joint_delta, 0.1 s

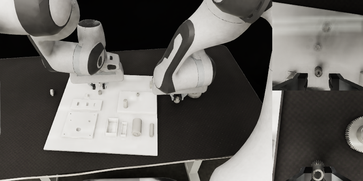R joints 2 27 3 -137 -5 164 55, 483 -206 36, -1 0 -100, -1 -100 0, 15. L joints -17 34 2 -121 -2 155 31, 550 99 49, 0 0 -100, 0 -100 0, 29. Camera -122 3 726, 69 -5 -73, -7 -100 0

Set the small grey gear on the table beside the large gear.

R489527506522500506484485 L501500499500500500500502
